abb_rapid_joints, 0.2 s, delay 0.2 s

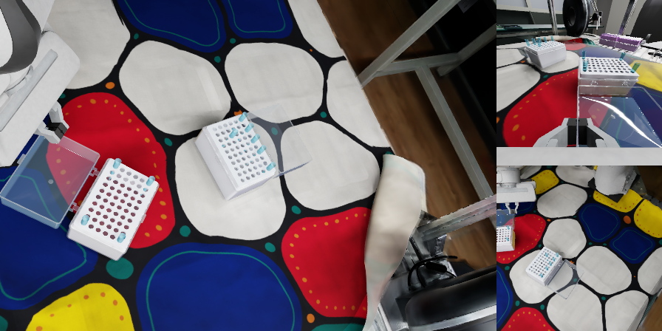R joints -67 33 27 -136 72 146 -113, 406 -219 48, 53 50 -69, 71 -71 3, 2. Camera 731 -380 761, -23 50 -83, 39 83 40
MoveAbsJ [-67.2,33.2,27.1,-135.8,72.2,145.8,-113.3], vmax, fine, tool0;
g_MoveTo 1.8;

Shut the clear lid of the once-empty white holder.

MoveAbsJ [-52.1,22.5,23.0,-141.7,57.9,162.0,-88.4], vmax, fine, tool0;
g_MoveTo 0.0;
